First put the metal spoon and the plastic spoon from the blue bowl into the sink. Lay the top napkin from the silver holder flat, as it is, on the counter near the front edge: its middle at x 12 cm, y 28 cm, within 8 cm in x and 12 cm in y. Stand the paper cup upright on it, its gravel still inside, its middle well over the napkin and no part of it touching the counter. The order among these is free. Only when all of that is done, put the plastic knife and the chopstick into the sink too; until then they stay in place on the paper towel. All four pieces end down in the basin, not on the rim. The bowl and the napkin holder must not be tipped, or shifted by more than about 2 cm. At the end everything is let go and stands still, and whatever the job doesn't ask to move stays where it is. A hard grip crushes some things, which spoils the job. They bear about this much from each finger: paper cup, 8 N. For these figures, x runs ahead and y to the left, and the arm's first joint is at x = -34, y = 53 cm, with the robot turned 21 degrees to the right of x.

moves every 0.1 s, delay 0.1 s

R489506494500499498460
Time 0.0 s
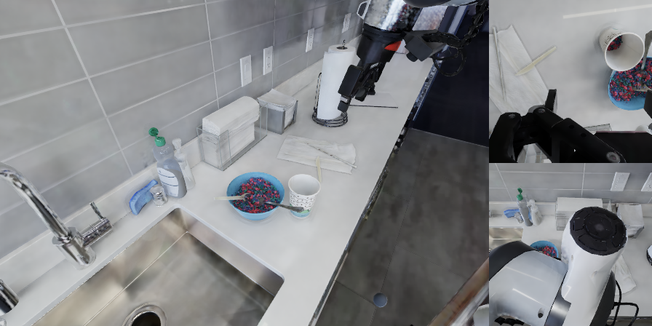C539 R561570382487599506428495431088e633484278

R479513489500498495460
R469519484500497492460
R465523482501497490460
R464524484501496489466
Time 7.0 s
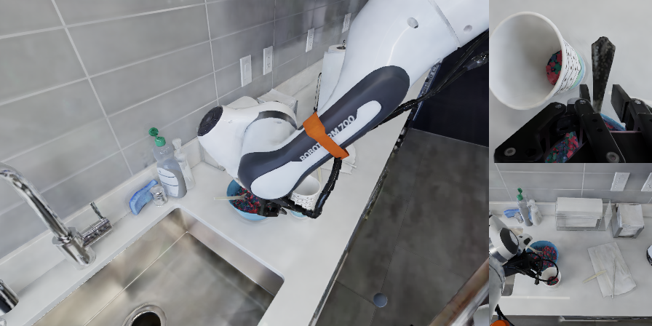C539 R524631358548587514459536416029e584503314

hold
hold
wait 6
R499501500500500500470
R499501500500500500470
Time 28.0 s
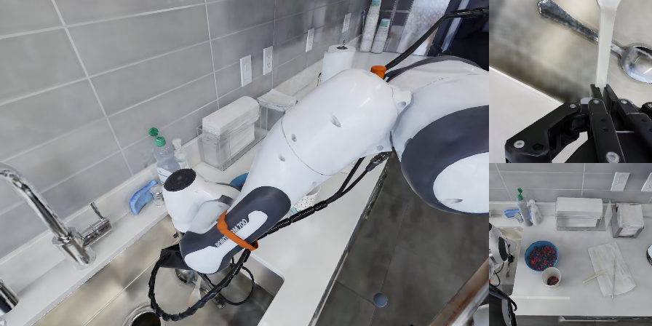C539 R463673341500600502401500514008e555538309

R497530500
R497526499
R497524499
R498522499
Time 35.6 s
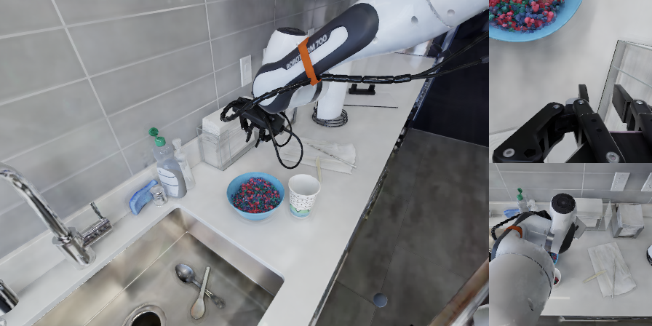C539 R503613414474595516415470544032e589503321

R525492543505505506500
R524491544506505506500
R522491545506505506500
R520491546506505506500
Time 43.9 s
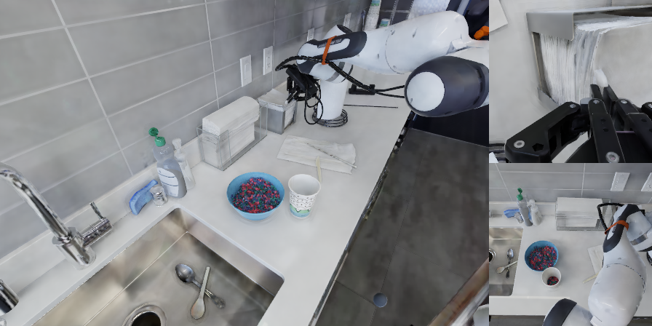C539 R545617496461584536438446557008e601545359

R498500498
R498499498
R498498499
R499498499
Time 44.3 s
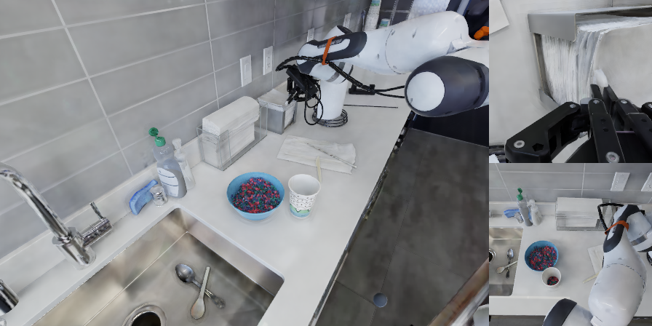C539 R544618496460584536438446558008e601545359

R500498500
R500498500
R501498499
R501498499
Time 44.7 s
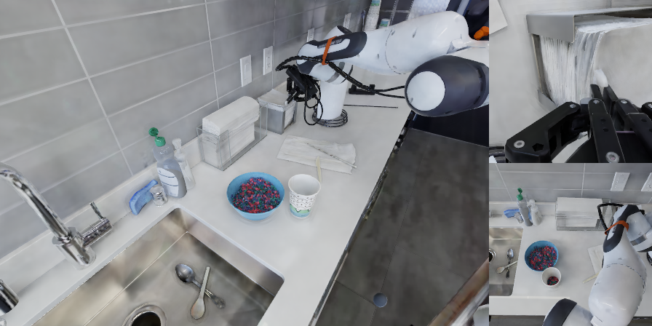C539 R544617496460584536438446557008e601545359

hold
hold
hold
hold
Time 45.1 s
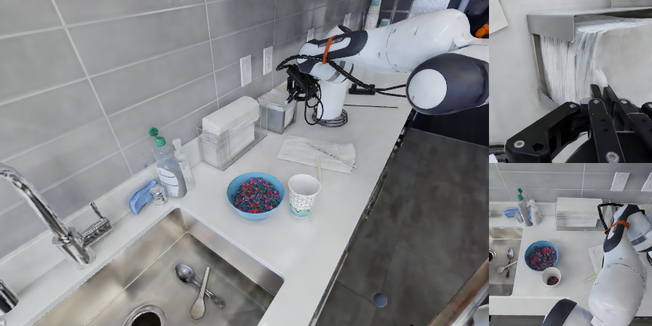C539 R544617496460584536438446557008e601544359

R501496500
R502491499
R506477496
R510466492
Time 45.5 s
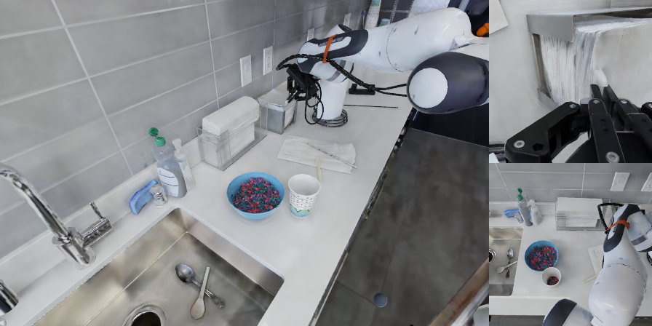C539 R545616496460584536438446557008e601542358

R516459486
R520457480
R526463472
R530471466
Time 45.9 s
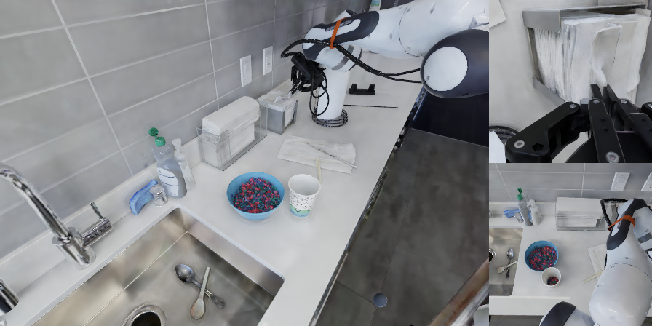C539 R548604494459583538439445556008e603533355

R534482460
R536490457
R535498455498503499491
R535502455497506499491
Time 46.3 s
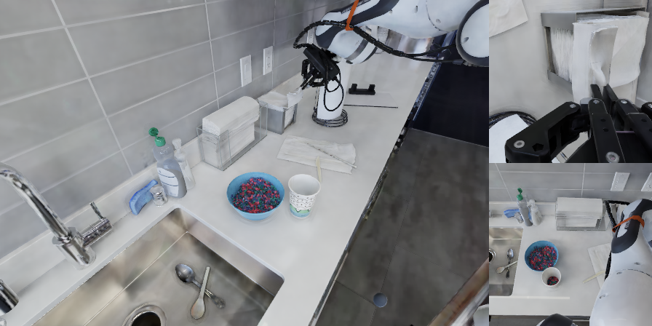C539 R557598485459584537438445557008e607519348

R533505455495510499491
R532506457494514499491
R533506460492519499491
R534505463491523499491
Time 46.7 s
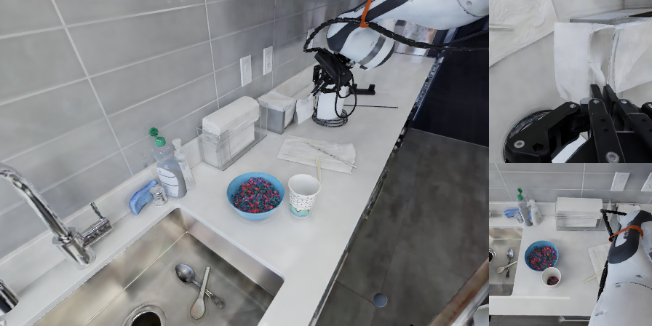C539 R566601473463586536443448564008e610509340

R533504465490526498491
R532504466490527498491
R531503468489528498491
R531503470489528498491
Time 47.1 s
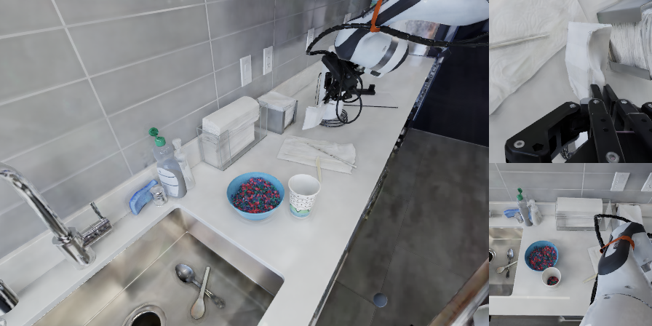C539 R574604462471589534459456580008e610502333

R530501473489529497491
R529501474489529497491
R528500473489529498491
R527500473488528498491
